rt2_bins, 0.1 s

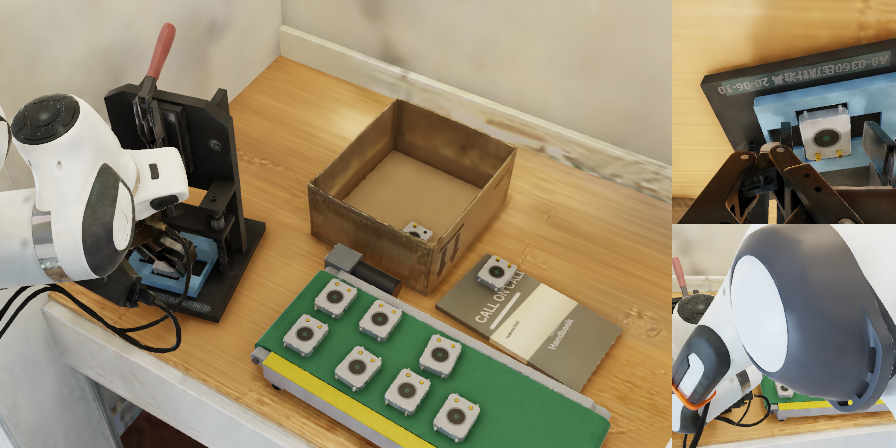R 584 227 56, 31 4 -95, -12 99 1, 56. Camera 149 -369 899, 54 40 -74, 59 -81 0

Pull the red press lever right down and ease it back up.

0 123 126 142 127 128 138 207
